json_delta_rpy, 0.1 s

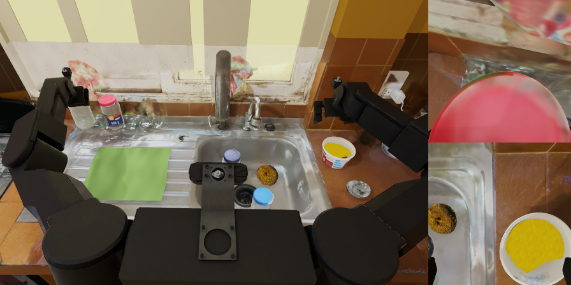R 532 -386 337, 38 -2 -92, -2 -100 1, 99. L 659 545 302, 57 12 -81, 21 -98 0, 73. Camera -185 6 907, 72 1 -69, 1 -100 1

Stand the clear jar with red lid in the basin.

{"right": {"grip": 1.00}, "left": {"position": {"x": -0.3, "y": 0.6, "z": -0.8}, "grip": 0.58}}
